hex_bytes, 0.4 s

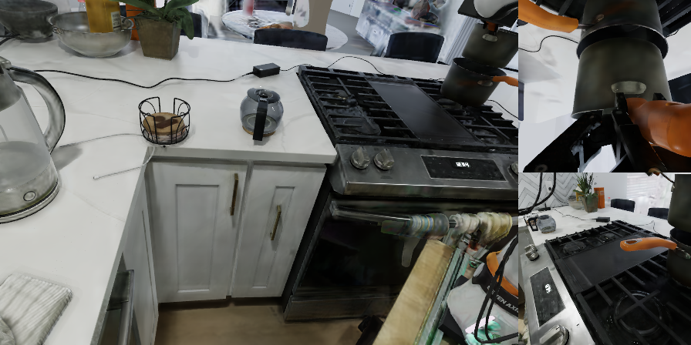R 759 143 1044, 56 66 49, -66 1 75, 27. Camera 461, 9 62 78, 99 -14 0

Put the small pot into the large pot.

7DC7958AD800800800FFF
